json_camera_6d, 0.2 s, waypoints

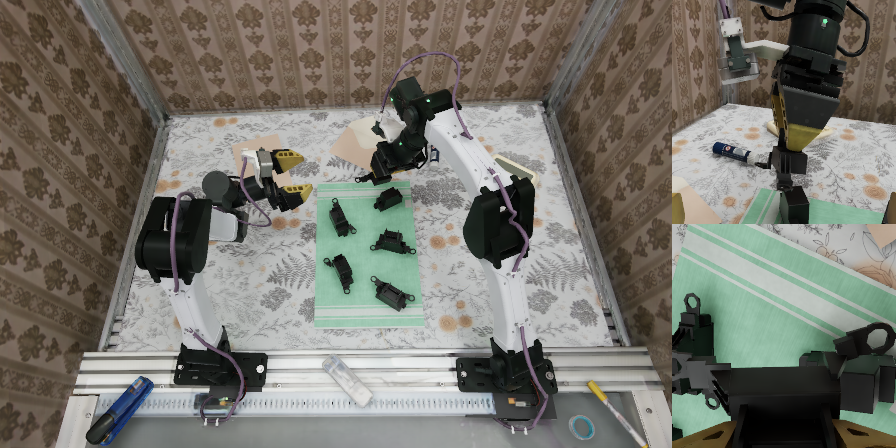R 116 -125 976, -34 38 86, 87 -24 44, 31. L -74 -112 918, 95 -30 -2, 25 82 -51, 77. Camera 943, -5 -48 -88
{"right": {"position": [0.116, -0.125, 0.976], "rotation": [-0.372, -0.893, 0.252, 0.865, -0.235, 0.442], "gripper": 0.031}, "left": {"position": [-0.074, -0.112, 0.918], "rotation": [-0.175, -0.479, -0.860, 0.251, 0.823, -0.510], "gripper": 0.077}}

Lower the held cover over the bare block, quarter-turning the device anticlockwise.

{"right": {"position": [0.134, -0.116, 0.982], "rotation": [-0.430, -0.854, 0.292, 0.890, -0.347, 0.295], "gripper": 0.000}, "left": {"position": [-0.074, -0.113, 0.918], "rotation": [-0.175, -0.479, -0.860, 0.251, 0.823, -0.509], "gripper": 0.078}}
